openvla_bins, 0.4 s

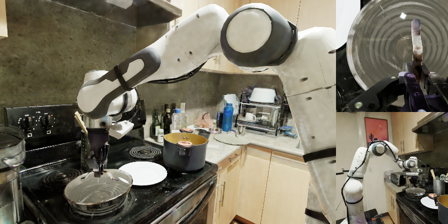R -241 210 682, -4 98 18, -12 17 -98, 15. Camera 441, 6 -98 -17

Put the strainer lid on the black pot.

128 127 128 128 128 128 0
